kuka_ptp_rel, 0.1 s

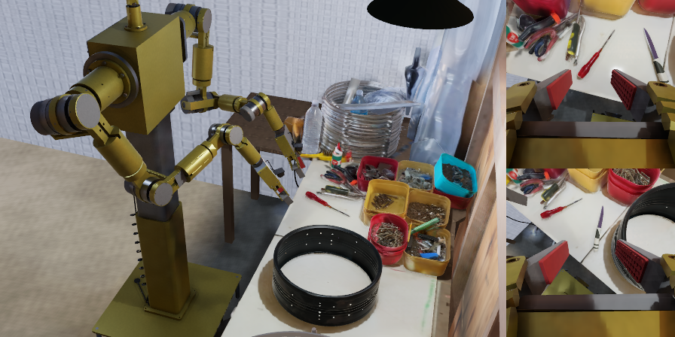R joints -73 108 -156 80 -8 -75 -148, 490 50 218, 42 34 -84, 62 -79 0, 68. L joints -87 -98 127 -105 28 87 -44, 489 312 157, 45 10 -89, 21 -98 0, 58. Torso joints 402. Base. Camera 847 -1428 1374, -25 79 -56, 95 31 0

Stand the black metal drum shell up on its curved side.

R: GRIP(69.8)
L: GRIP(59.9)
SET_base({forward 4.3, left -1.9, turn_left 0.00})
